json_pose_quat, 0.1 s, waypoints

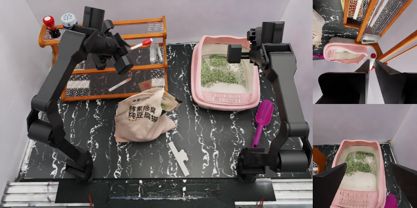R 353 -313 291, 78 -2 -62, -2 -100 0, 86. L 352 115 318, 51 -54 -67, 85 43 29, 7. Camera -270 -11 951, 53 4 -85, 0 -100 -4
{"right": {"position": [0.353, -0.313, 0.291], "rotation": [0.005, 0.901, -0.009, 0.435], "gripper": 0.086}, "left": {"position": [0.352, 0.115, 0.318], "rotation": [0.397, 0.526, 0.748, -0.083], "gripper": 0.007}}

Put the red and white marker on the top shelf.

{"right": {"position": [0.353, -0.313, 0.292], "rotation": [0.005, 0.900, -0.009, 0.436]}, "left": {"position": [0.380, 0.108, 0.326], "rotation": [0.406, 0.571, 0.711, -0.055], "gripper": 0.000}}
